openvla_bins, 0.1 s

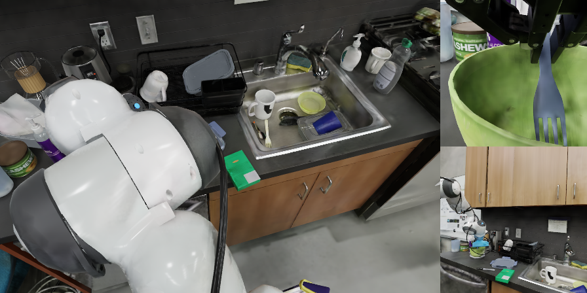R -419 -11 898, -65 24 72, 36 -74 57, 15. Camera 927, 1 -61 -79

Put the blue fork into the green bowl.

128 128 128 128 128 128 74
